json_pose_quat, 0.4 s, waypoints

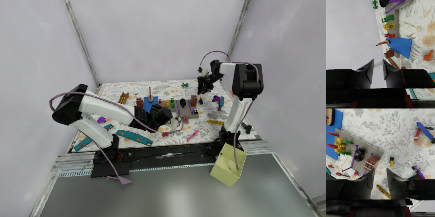R 385 -258 124, 43 40 -81, 42 -88 -21, 38. L 178 57 182, 88 -32 -34, -29 20 -94, 30. Camera -381 67 707, 73 -6 -69, -8 -100 0
{"right": {"position": [0.385, -0.258, 0.124], "rotation": [0.166, -0.933, -0.180, -0.264], "gripper": 0.038}, "left": {"position": [0.178, 0.057, 0.182], "rotation": [0.349, -0.439, 0.692, -0.454], "gripper": 0.030}}

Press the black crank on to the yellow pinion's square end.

{"right": {"position": [0.378, -0.288, 0.105], "rotation": [0.068, -0.950, -0.162, -0.258]}, "left": {"rotation": [0.348, -0.439, 0.693, -0.454], "gripper": 0.031}}
